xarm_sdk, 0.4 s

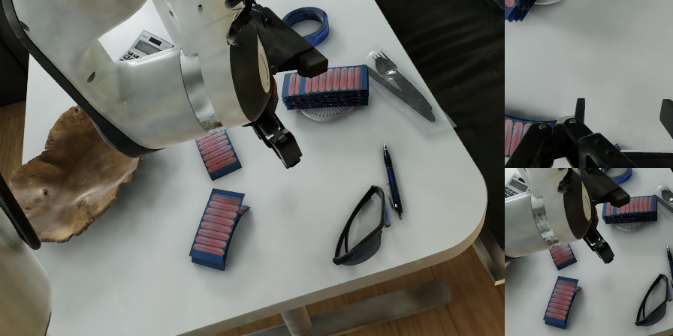R 457 2 82, 11 -6 -99, -73 -68 -4, 70. Camera -17 -219 717, 54 31 -78, 18 -95 -25
arm.set_servo_cartesian([457.0, 1.7, 82.2, -177.5, -6.8, -47.0])
arm.set_gripper_position(674)

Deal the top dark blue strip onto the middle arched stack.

arm.set_servo_cartesian([513.4, -34.0, 73.1, -178.7, -2.8, -61.3])
arm.set_gripper_position(675)
